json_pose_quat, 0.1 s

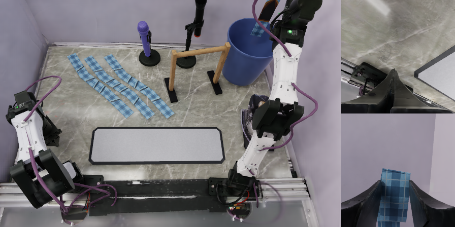R 538 -411 605, 78 -15 61, -20 -98 2, 45. L 134 388 92, 11 11 -99, 69 -72 0, 0. Camera -217 -6 980, 49 -4 -87, 1 -100 6
{"right": {"position": [0.538, -0.411, 0.605], "rotation": [0.094, 0.439, -0.037, 0.893], "gripper": 0.045}, "left": {"position": [0.134, 0.388, 0.092], "rotation": [0.029, -0.924, -0.374, -0.073], "gripper": 0.000}}

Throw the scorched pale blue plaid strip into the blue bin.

{"right": {"position": [0.558, -0.415, 0.580], "rotation": [0.089, 0.463, -0.044, 0.881], "gripper": 0.028}, "left": {"rotation": [0.029, -0.924, -0.374, -0.072]}}
